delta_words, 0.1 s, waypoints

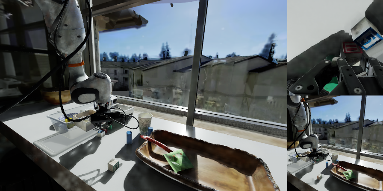R -229 364 686, -11 94 32, -95 0 -31, 30. Camera 389, 1 22 98, 100 -2 0

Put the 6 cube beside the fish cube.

R left 1 up 3 near 2 tipaway 0 close 30
